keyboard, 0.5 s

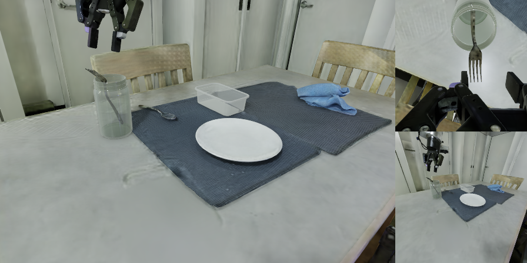R -182 105 549, -14 95 -27, 94 4 -34, 52. Camera 321, 2 47 88, 100 -4 0

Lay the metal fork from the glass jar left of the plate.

> a3 f11 s1 q1
